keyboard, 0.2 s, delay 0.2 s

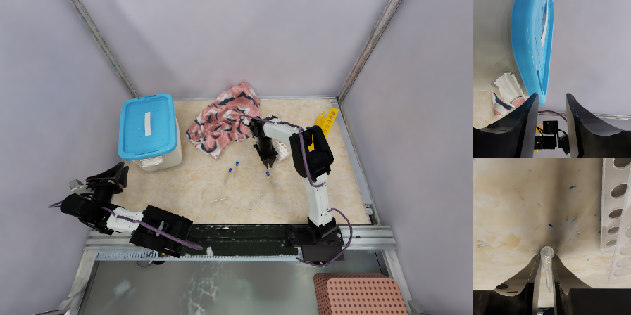R 123 846 426, 10 99 -5, 94 -8 32, 10. L -446 644 323, -5 7 100, 1 -100 7, 28. Camera 859, -3 87 48, 100 3 0

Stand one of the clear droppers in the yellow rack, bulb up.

R> d10 r24 w7 i3 e1 j1 x10
